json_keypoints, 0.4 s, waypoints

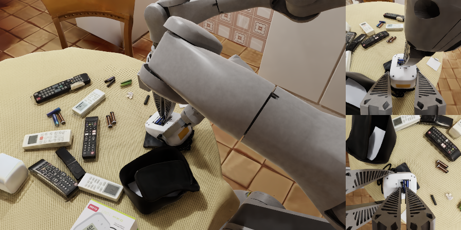R 578 -13 72, -9 10 -99, 99 8 -8, 14. L 527 -7 63, 50 5 -86, 10 -99 0, 92. Camera 90 507 865, 44 -50 -75, -75 -66 0
{"right": {"points": [588.7, -24.6, 190.7, 561.3, -14.3, 73.1, 594.7, -11.6, 70.4]}, "left": {"points": [467.3, -13.7, 167.2, 532.8, -63.2, 63.1, 521.6, 48.8, 63.6]}}

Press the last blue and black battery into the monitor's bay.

{"right": {"points": [586.8, -24.3, 188.0, 553.7, -14.5, 71.1, 597.0, -10.8, 67.2]}, "left": {"points": [467.1, -14.3, 166.3, 530.6, -43.7, 62.4, 523.2, 28.5, 62.7]}}
